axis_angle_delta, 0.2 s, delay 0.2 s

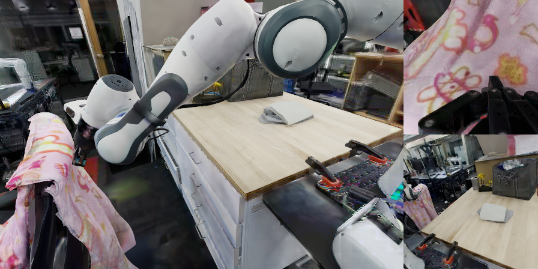R 535 751 276, 41 54 -74, -91 21 -35, 0. Camera -109 564 629, 81 -33 -48, -41 -91 -7

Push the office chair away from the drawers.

position: 0.4 1.5 1.7; rotation: 0.82 0.33 -0.46 4.0; gripper: 0.0
